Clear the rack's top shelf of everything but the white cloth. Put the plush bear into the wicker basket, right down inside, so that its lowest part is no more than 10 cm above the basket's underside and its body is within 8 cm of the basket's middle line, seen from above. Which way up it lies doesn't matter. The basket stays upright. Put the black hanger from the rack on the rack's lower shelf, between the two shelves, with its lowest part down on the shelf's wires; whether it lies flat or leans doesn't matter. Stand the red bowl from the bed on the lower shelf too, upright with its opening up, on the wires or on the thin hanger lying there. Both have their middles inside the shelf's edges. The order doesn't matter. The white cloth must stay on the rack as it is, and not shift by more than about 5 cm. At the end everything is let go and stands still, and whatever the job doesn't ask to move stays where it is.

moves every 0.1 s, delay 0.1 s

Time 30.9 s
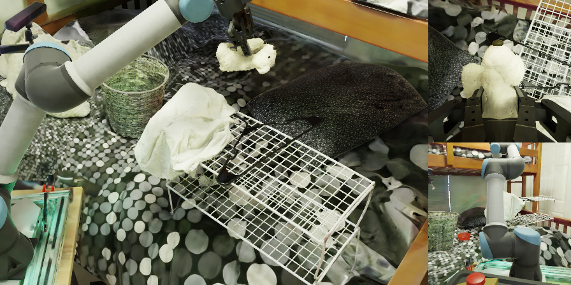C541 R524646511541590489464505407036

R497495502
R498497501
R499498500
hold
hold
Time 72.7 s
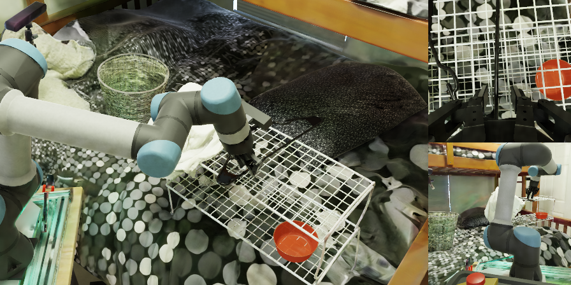C541 R521695445525594523568500427032

R500506502
R500505502
R500504502500500501467
R500503502500500501467
R499503501500500501467
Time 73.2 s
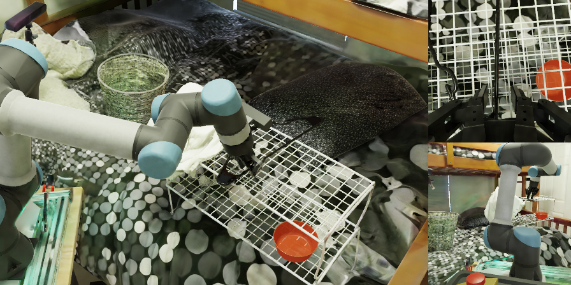C541 R521696446525594523568500427032

R499502501
R499502501500500500482
R500500500500500500494
R500500500500500500493
R500500501500500500493
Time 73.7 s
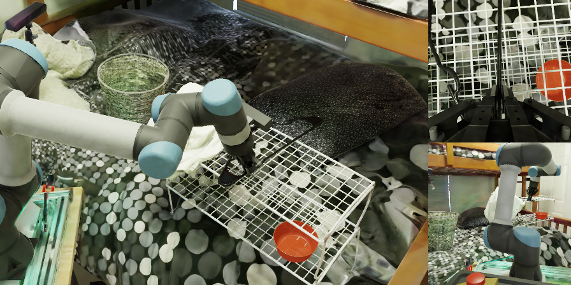C541 R522696446525594523568500427007

R499500501
R499500501
R499500500
R499500500
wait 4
R502497498
R505494495
R509494491
R513493488
R516494484
R517495483
R517495483
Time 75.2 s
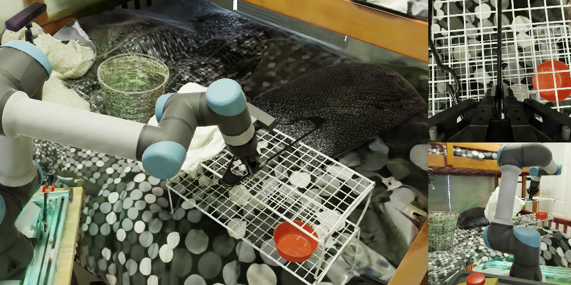C541 R524695444525594523568500427007

R515496484
R515493485
R514490485
R515486484
R515484484
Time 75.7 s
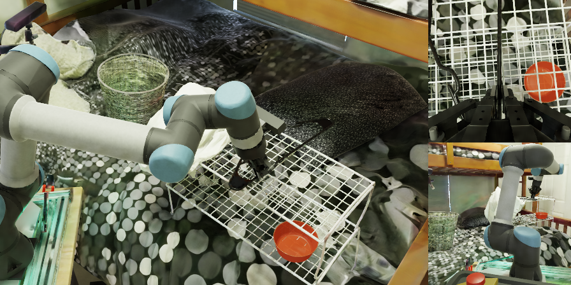C541 R528694440525594523568500427007

R515483484
R513482486
R511481487
R508485490
R505489493
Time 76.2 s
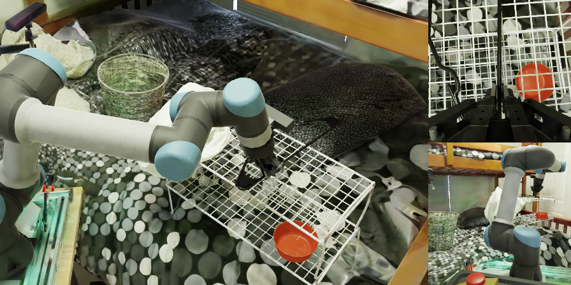C541 R533689436525594523568500427007

R503493495
R502495496
R502497497
R501497497
R501498497
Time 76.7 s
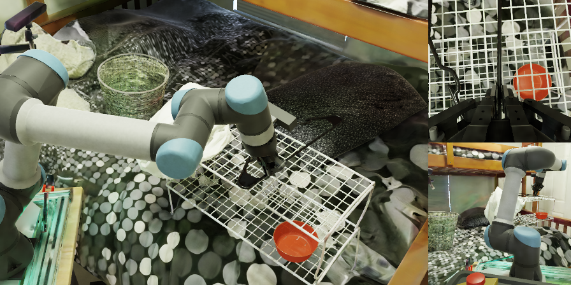C541 R533688435525594523568500427007

R501498498
hold
hold
hold
hold
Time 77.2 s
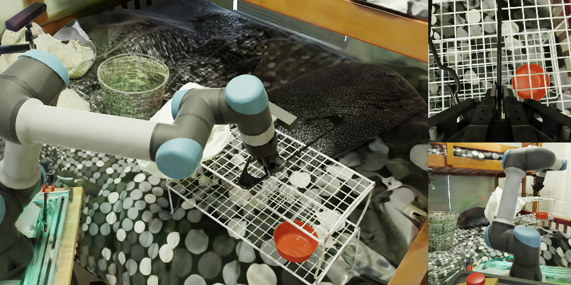C541 R534687435525594523568500427007

hold
R495499488500501500493
R480495454499505501493
R455489407497511501493
R422484361495517501493
R429485378495515501493
R443489409496511501493
R422489398495514501493
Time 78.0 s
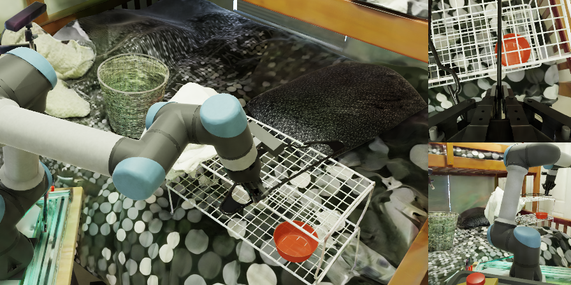C541 R521684408527595517560498420007

R393490381494518502493
R404492399495516502493
R424495425496513502493
R408498424496515502493
R393500424496517503493
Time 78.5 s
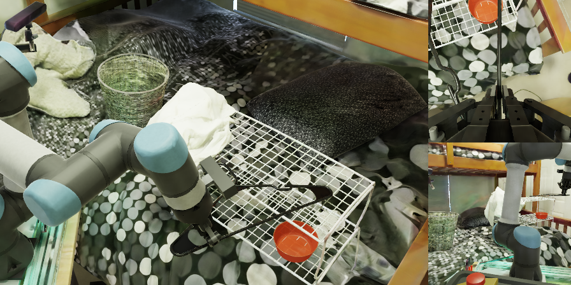C541 R497682378527596509547495412007

R408501438497514503493
R405503443497514503493
R423503459497511502493
R444503473498508502493
R464502484499505501493
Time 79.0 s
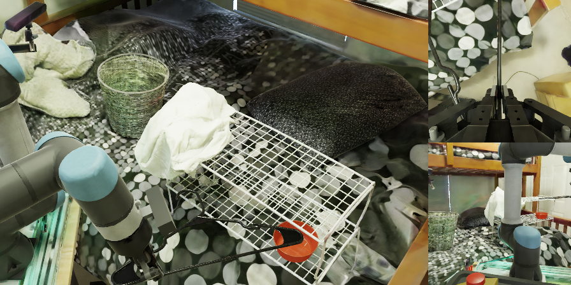C541 R470682359525597502534493406007

R480501492499503501493
R489500497
R494500499
R496500501
R498500501
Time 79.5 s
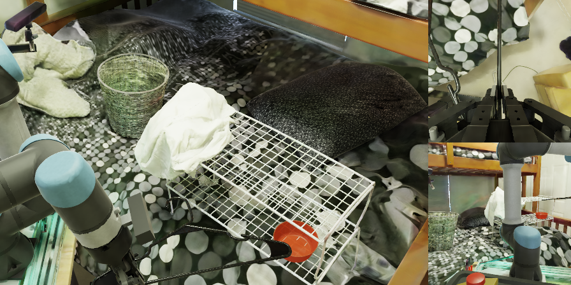C541 R463682356525597500531492405007

hold
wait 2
R513521513500492500493
R535569546500474502493
R551614583500457503493
R546605577500460503493
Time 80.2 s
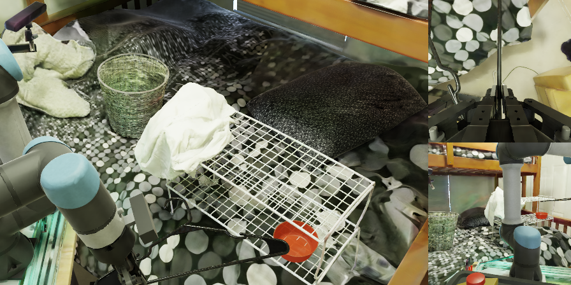C541 R466688359524597501537492408007

R534582562500469503493
R524571558501473502493
R515547540501482502493
R510533528501488501493
R506520517500493501493
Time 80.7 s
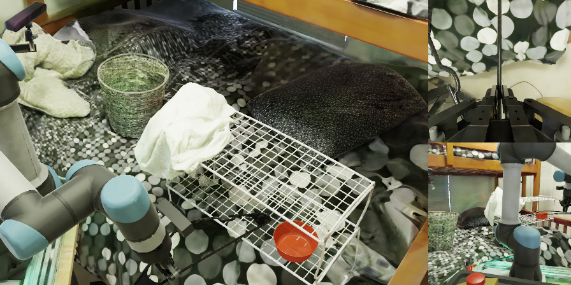C541 R476714379519598509567494426007

R504511509500496500493
R503506505
R502504502
R502503501
R501502501
